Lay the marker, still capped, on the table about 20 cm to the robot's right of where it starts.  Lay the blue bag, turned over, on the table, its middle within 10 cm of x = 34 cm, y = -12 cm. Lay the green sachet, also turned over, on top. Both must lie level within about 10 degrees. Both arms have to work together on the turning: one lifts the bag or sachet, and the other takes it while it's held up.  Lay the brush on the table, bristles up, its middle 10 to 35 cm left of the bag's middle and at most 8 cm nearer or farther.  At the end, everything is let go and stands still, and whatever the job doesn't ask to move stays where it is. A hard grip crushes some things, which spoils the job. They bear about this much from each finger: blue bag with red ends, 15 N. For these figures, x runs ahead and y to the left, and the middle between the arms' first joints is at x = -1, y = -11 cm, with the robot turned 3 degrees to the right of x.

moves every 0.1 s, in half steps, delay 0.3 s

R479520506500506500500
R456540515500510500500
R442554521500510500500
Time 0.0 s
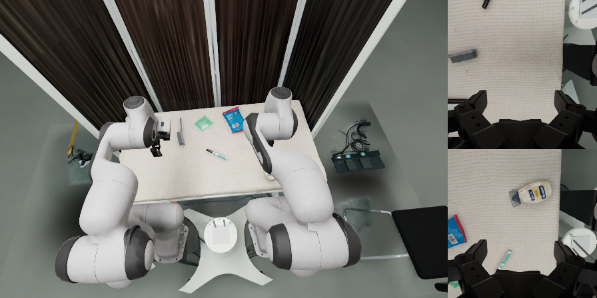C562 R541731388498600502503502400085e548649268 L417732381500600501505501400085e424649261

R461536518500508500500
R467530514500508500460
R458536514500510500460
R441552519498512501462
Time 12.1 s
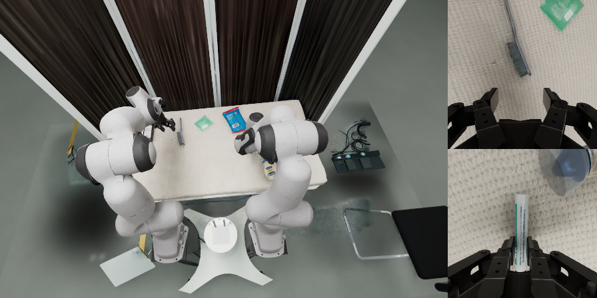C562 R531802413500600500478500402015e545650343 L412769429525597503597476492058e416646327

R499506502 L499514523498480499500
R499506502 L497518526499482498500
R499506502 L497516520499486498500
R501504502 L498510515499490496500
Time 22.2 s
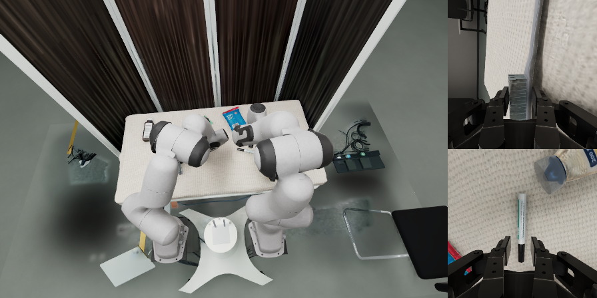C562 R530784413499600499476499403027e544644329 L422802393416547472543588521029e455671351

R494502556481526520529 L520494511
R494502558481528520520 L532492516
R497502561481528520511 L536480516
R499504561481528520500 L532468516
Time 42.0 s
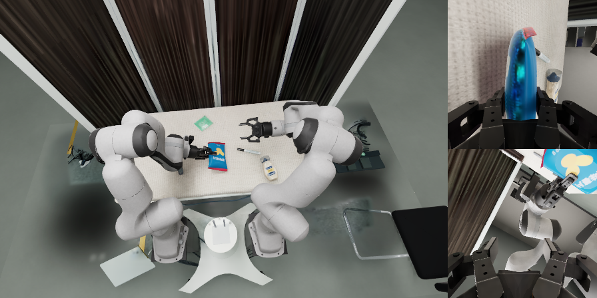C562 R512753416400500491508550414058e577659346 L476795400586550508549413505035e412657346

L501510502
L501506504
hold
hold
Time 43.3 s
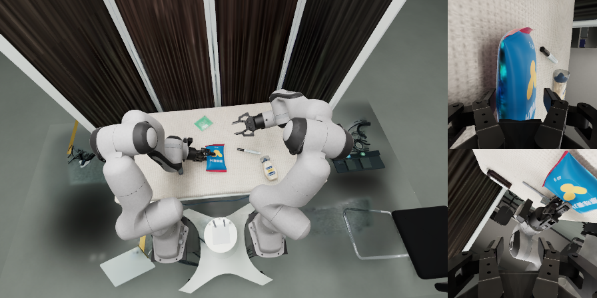C562 R504759425405529486528553420041e568657348 L472799400586551509550414505058e410659348

R467534543509494466484 L458450500
R471532542509494468493 L464438506
R478524531506496477500 L475448507
R481522527505496480500 L476468524499496502472
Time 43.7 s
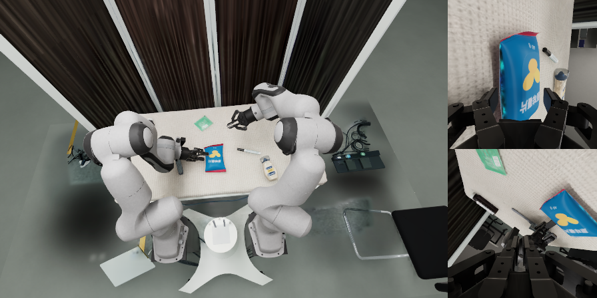C562 R497766433417553484546549426004e561657351 L463796399586550509550414505058e408657345

R484524530506494477500 L474482545497494503472
R477526536507494473499 L469480563497494505476
R470524532507496475499 L469484565497494505485
R476524532508496477499 L471494563499494504495
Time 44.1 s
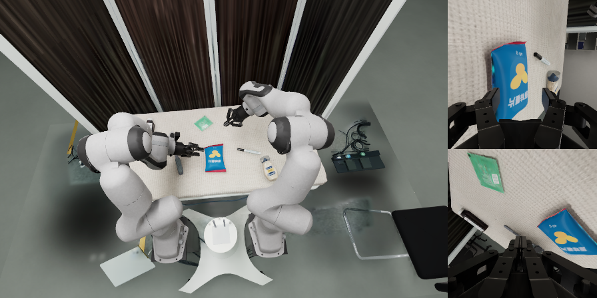C562 R492771439428568484557544431002e556658354 L457787404585551511551414506050e409652338

R482524530508496477499 L472498562499494504500
R486518523504498484499 L481498543
R484516523504498484499 L481498543497496503500
R485520527506496479499 L477502550497494505500
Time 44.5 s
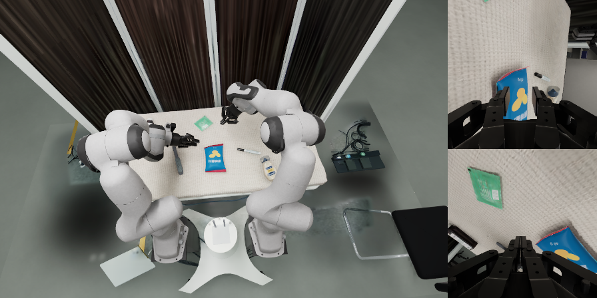C562 R487775445442580486567537435002e551660357 L450784417583554515553416509030e408653340

R475524536507496475499 L469502572498494507500
R475518522504498484499 L481502547
R486516523504498484499 L481502543499496502500
R492518529506496479499 L477502550499494502500
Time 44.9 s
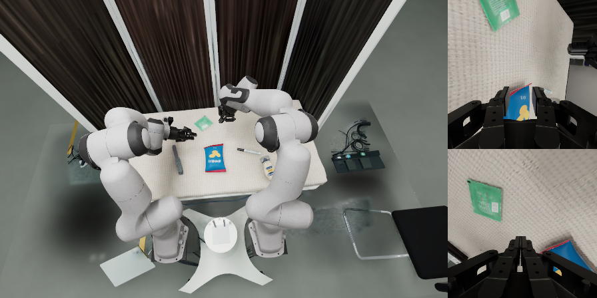C562 R485778449452587488572531438002e547662359 L446784426581556517555417512030e407656343

R474524533507494475499 L468502570497492505500
R473518521506496484499 L481504547
R488518522506498484499 L481508543499496504500
R492516529506498479499 L477510550499494504500
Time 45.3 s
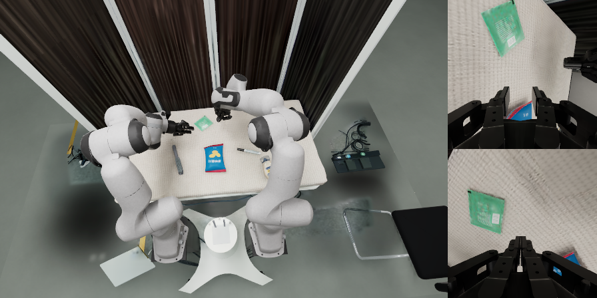C562 R480781454466594490578522442002e540665363 L441784439578559521557419515030e405659347

R474522533507496475499 L468510570497492505500
R473518522503496482499 L481510547
R488520524505498482499 L485518540499498502500
R493520527507498481499 L487522541499496504500
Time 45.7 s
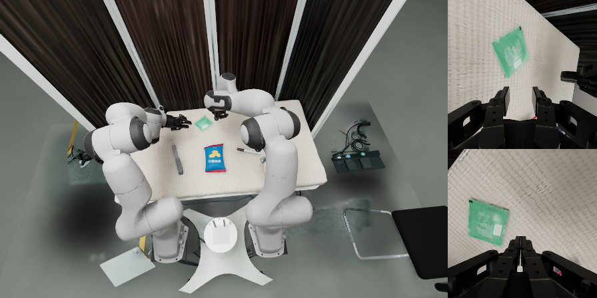C562 R477785459479598494583514445002e534669365 L436786450575561524559421518030e404664352

R476524526507496481499 L486524550499496504500
R476520518504498486499 L492520536
R496520516502500491499 L499516517498498501500
R503524510 L502516508
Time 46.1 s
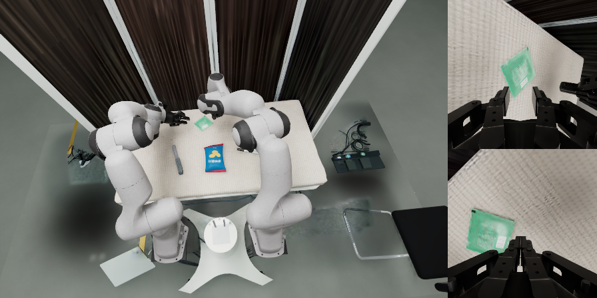C562 R473788463492600498585505448002e527675368 L432789459573563525560423520030e403669357

R497528505501500498499 L507516504
R493522506 L508514506
R495516506501500498499 L504512505
R495516504 L504510505
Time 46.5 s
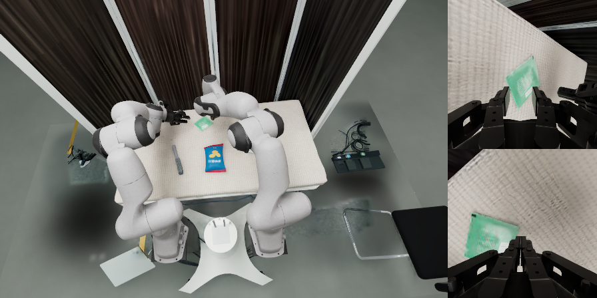C562 R472793465498600498586501449002e523679370 L432793463572564525560423522030e403674361

R497518505501500496499 L506510505
R495518504 L506510505
R495512504 L503506503
R497506503 L501502504
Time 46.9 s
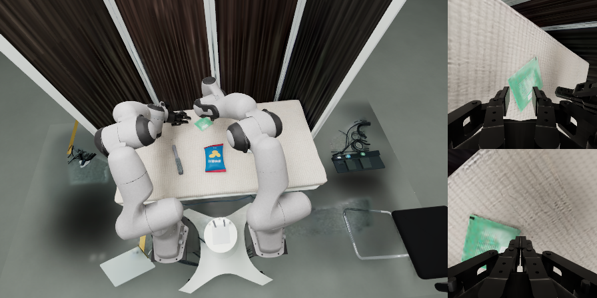C562 R472796466499600499586501449002e522681371 L433796463572564525560423522030e403675362

R499502504
R497502503
R498502501
R499502502
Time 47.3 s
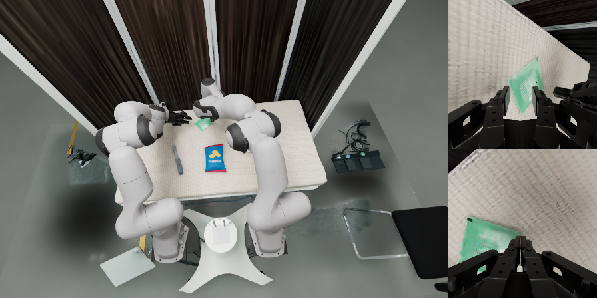C562 R471798466500600499586500449002e521683371 L434797464572564525560423522030e403676363

hold
hold
hold
hold
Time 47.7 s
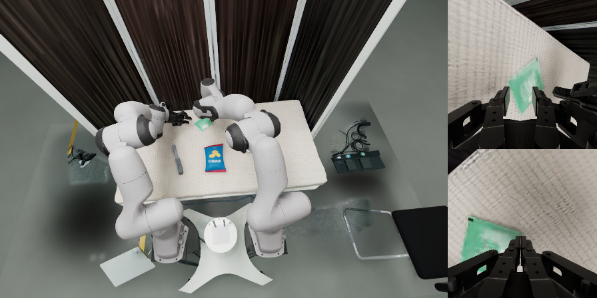C562 R471798466500600499586500449002e521683371 L434797464572564526560423522030e403676363

hold
R499516502 L506510505
R499528504 L511516509
R498534507 L514520511
R500524506 L511514509
R499506504 L504504505
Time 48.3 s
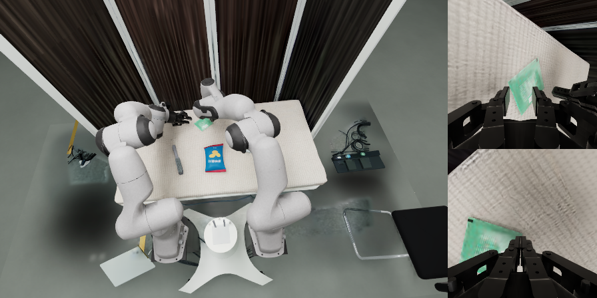C562 R471798466500600499586500449002e521683372 L434797464572564526560423522030e403677363

R499506502 L503504503
R498512501 L505508503
R500518500 L509512503
R501516502 L510510505
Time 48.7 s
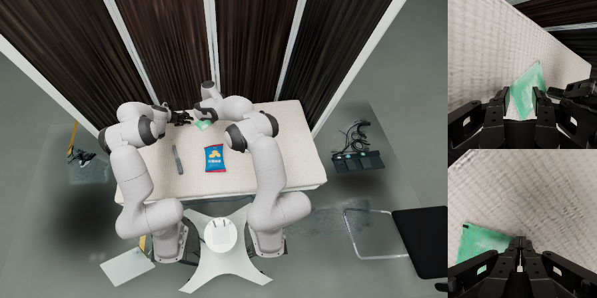C562 R471804467500600500586500449002e520687373 L436800466572564526560423522030e403680365

R501512502 L507506504
R500514500 L503504503
R500512500
R500512500
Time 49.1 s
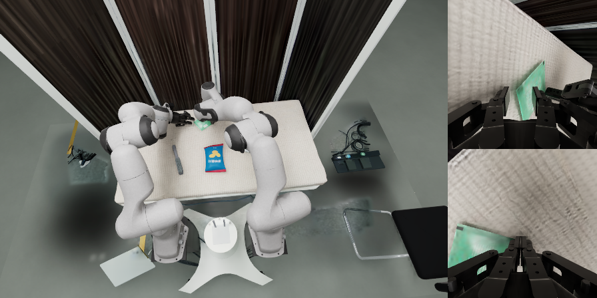C562 R471806467500600499586500449002e520688374 L438802467572564526560423522030e404681366

R500512500
R500510500
R500510500
R500510500
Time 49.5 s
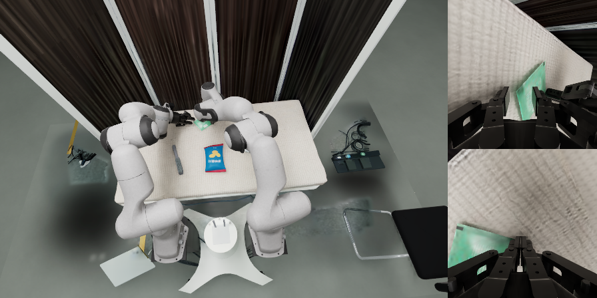C562 R471806467500600499586500449002e520688374 L438803467572564526560423522030e404681366

R500510500
R500510500
R500510500
R500510500
R500510500
R500510500
R500510500
R500510500 L504500501
R500510500 L507502504
R500510500 L510502505
R500510500 L509504508
R500512500 L509504508
R500510500 L510502507
R500510500 L512500505
R500510500 L512502505
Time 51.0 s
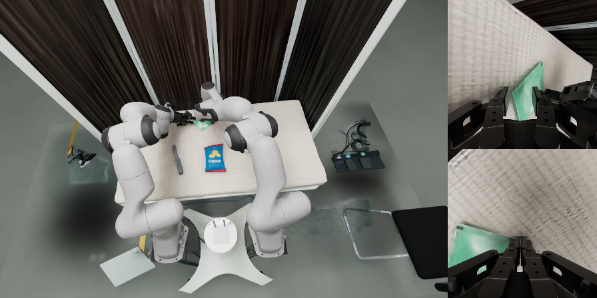C562 R471806467500600499586500449002e520688374 L440803468572564526560423522030e405682367

R500510500 L510502505
R500512500 L512500505
R500512500 L509498503500502500470
R500512500 L509498502500502500470
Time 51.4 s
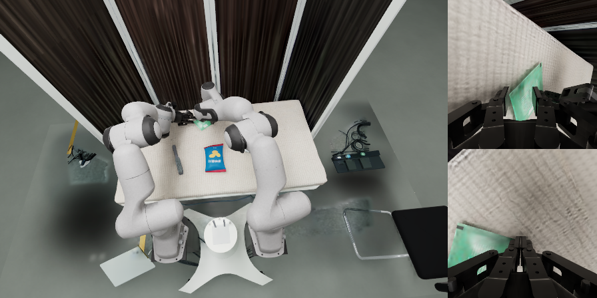C562 R471806467500600499586500449002e520688374 L441803468572564526561423522030e406682367

R499512498 L511496501499502498473
R497512497 L513496500499500496483
R496500495 L513496500499500496492
R496486495 L512498499499502498493
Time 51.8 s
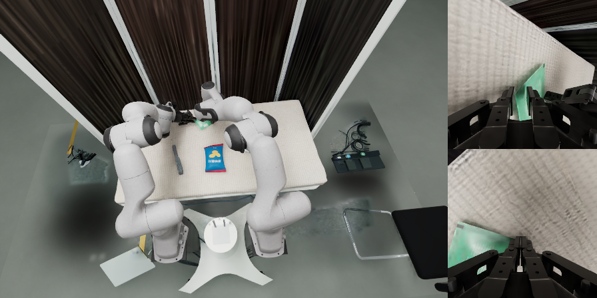C562 R471806468500600500586500449001e520688374 L441803469571565526561424521012e406682367

R503458497 L510492499499502498493
R508438500 L504488501
R515450500 L490490501
R524454503 L491474498
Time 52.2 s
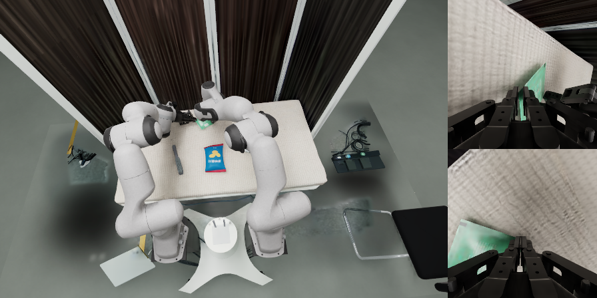C562 R471804468501600500586500449001e520687373 L443802469573564525561423521006e406682367

R533450507 L494458495
R534442509 L493454498
R523454501 L493466496
R503490495 L493494496
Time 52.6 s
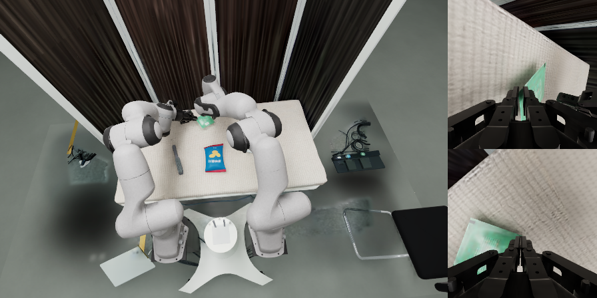C562 R475794469501600500586499449001e522682371 L444798469573564525560423521006e406681366

R499504496 L493502496
L493502498
L493502498
L493502498
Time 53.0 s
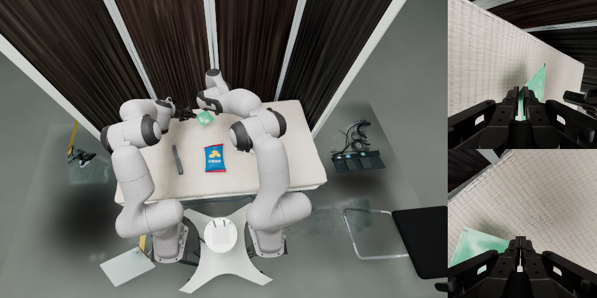C562 R479786470501600500586499449001e525678370 L444792469573564525560423521006e407676364

L494502500
L494500500
hold
hold
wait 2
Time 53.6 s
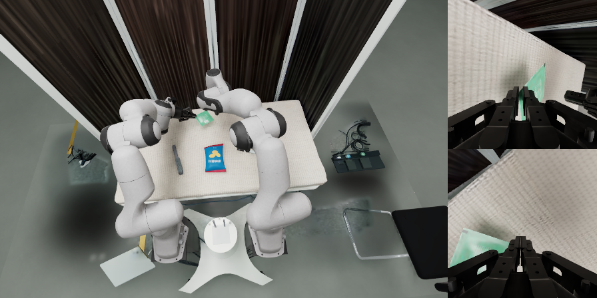C562 R479786470500600500586500449001e525678370 L443792469573564525560423521006e407676364

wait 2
R499478484492510509499 L499482484514504506494
R501456468483520520499 L501462468529510512494
R507438458478524523499 L503448455536512515494
R507440460478524523499 L503452455534512515494
R498450459477524521540 L501462460533512513494
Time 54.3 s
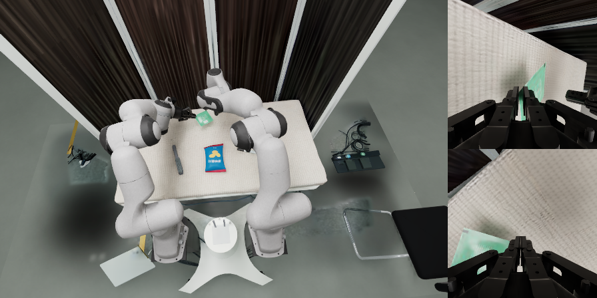C562 R478784468495600496583502444001e527677369 L443791468571565527564424514006e407674362

R496450459479524521540 L500464458535512513494
R501444460479524521537 L502462458535512513494
R503444460480524523529 L500462458536510515494
R503446460478524523520 L503464460535512513494
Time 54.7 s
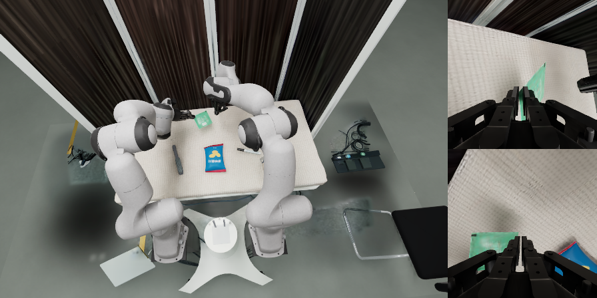C562 R479772461477596483571504430009e534670366 L443781459567564537572431489006e409662351

R501446460478524523511 L503466460535512513494
R501444460477524521500 L501468460533512513494
R501444460479524521500 L501468460536512515494
R499452463481522520500 L505466459535512513494
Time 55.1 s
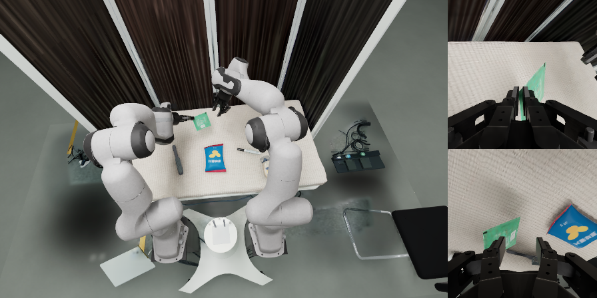C562 R479761453458587474556503417042e540664361 L443773451564561546576445466006e411654341

R496458464481522520500 L503466460535512513494
R487478470482518518500 L501466460535512513494
R481492477487514514500 L502468464533510511494
R485502486492508509500 L501482477521506506494
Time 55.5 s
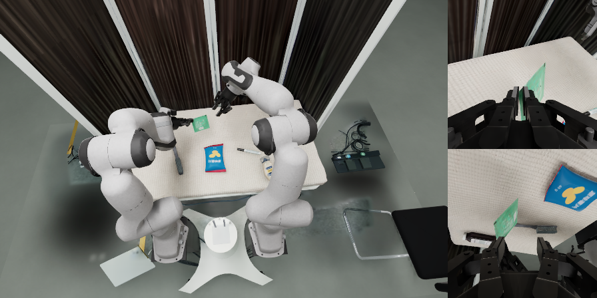C562 R479750446440575471541498409043e544658355 L443767443563555555577464447006e415648331

R485506492495506504500 L501484481516504506494
R486508494495506504500 L500482485517506508494
R484514494495506504500 L500482479516506506494
R486514496497504503500 L501486483514504504494
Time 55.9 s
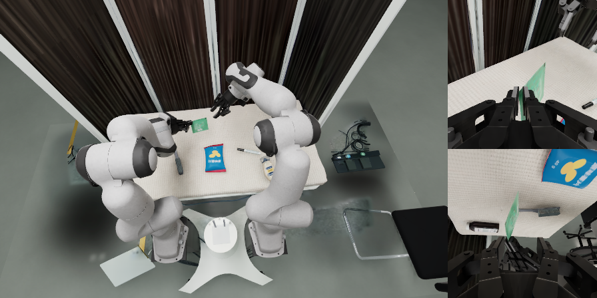C562 R476748441431567471533493406043e545657353 L443762437563549560575481437006e418644323

R491508498 L500490492511502503494
R491504498499504502500 L500492494509502503494
R489508497 L502488491509504503494
R488510495497504503500 L501488489511504503494
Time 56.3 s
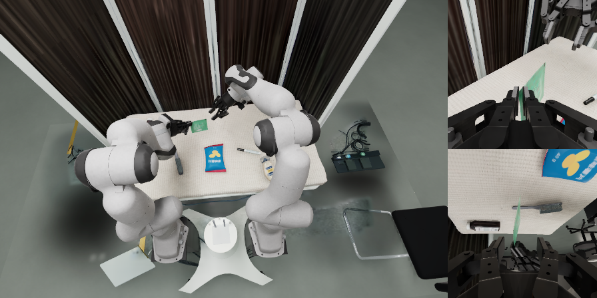C562 R474750440429564471531491405043e545657353 L443759433563546563573491432006e420643318

R489508497 L499488488511504503494
R494504500 L498494492507502502494
L499496498
hold
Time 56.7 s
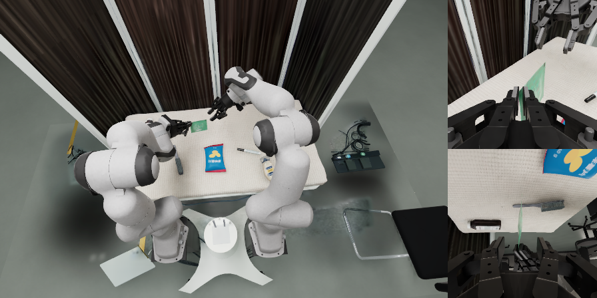C562 R472752439427562472529490405043e545657354 L444757431564544564571498430006e421643316

hold
hold
hold
hold
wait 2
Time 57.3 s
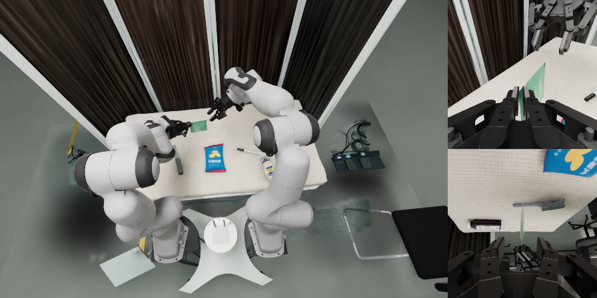C562 R471752439427562472528490405043e545657354 L443756430564543564571500429006e421642315

R488512493
R476520488
R471524488
R477520494
R486512496
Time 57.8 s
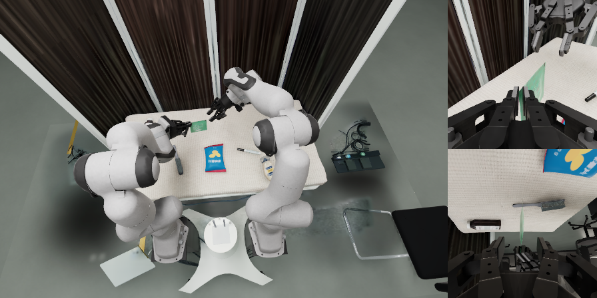C562 R470753439427562472528490405043e544657354 L444756431564543564571500429006e421642315

R488512495
R488510495
R489510497
R489510497
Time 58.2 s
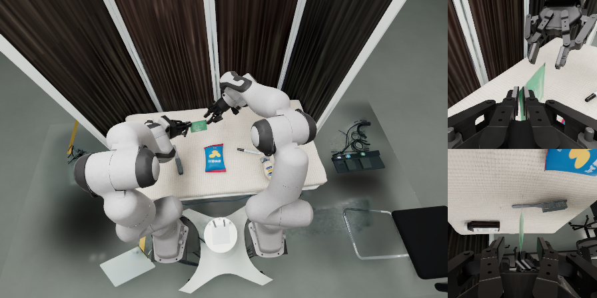C562 R466757437427562472528490405043e543658355 L444756431564543564571500429006e421642315

R491508497
R493506498
hold
R498502499501500502460
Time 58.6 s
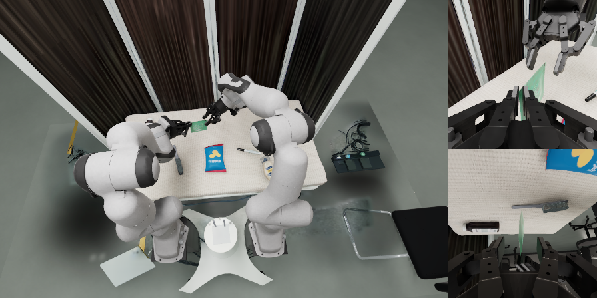C562 R464758436427562472528490405043e542659355 L444756431564543564571500429006e421642315

R498502499501500502460
R498502499501500502461
R498502501500500500470
R498502501500500500480
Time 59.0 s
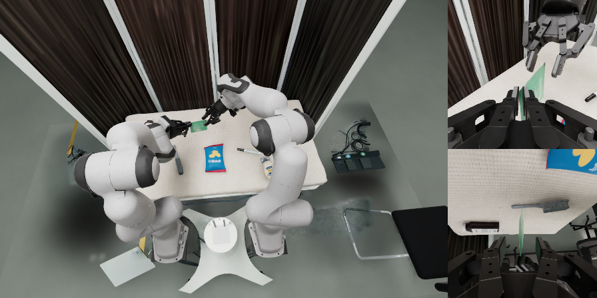C562 R463759436427562472528490405035e542659356 L444756431564543564571500429006e421642315

R500502500500500500490
hold
hold
hold
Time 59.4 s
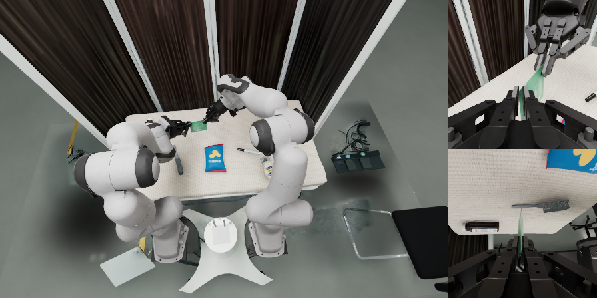C562 R463759436427562472528490405005e542659356 L443756431564543564571500430006e421642315

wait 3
L500500500499500498532
L499498498499500498532
L498500499500500500530
R499498498 L496502499501498502520
R501496498 L480486481500500500511
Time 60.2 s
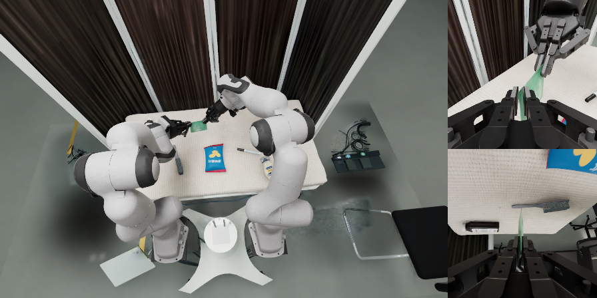C562 R463759436427562472528490405004e542659356 L444756431564542564571500429013e421642315

R501498498501500502496 L464470463
R501498496 L461468459
R507504488512496505496 L469462465
R513508481521490508496 L475456472
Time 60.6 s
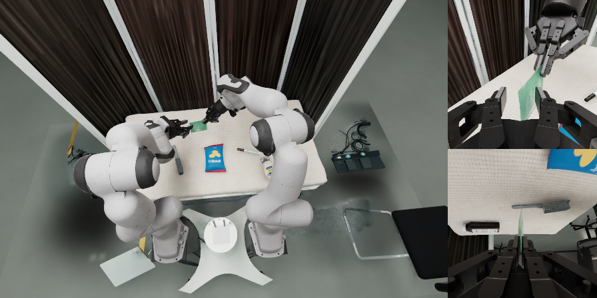C562 R463759436427562472528490405004e542659356 L441755429564542564571500430038e422642313

R517512478524492510496 L468444470
R517514474527490513496 L474450470500500500532
R519516472531488514496 L485462477500500500532
R521516467534486515496 L493480490500500500529
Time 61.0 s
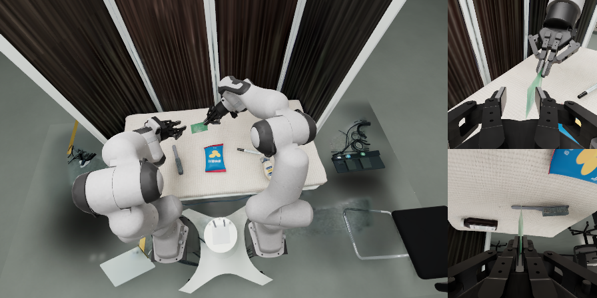C562 R465760434426562474533501406004e543657353 L434746422564542564571500430038e426641301

R522514469534486515496 L496492495500500500519
R522514469534488515496 L500504500498500501511
R523516470533488513496
R522516469533488513496
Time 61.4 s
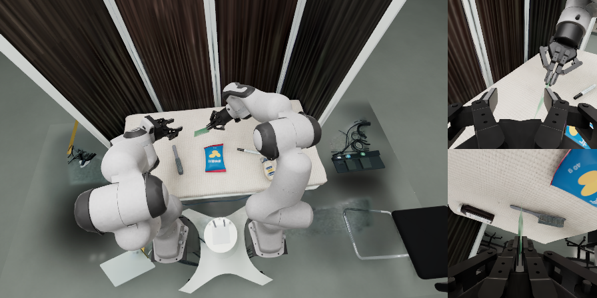C562 R469763428422559480542526413004e544654349 L431739418564542565571500430064e431641292

R521514471534486515496
R523516470534486515496
R522514469534488515496
R522514469534488515496
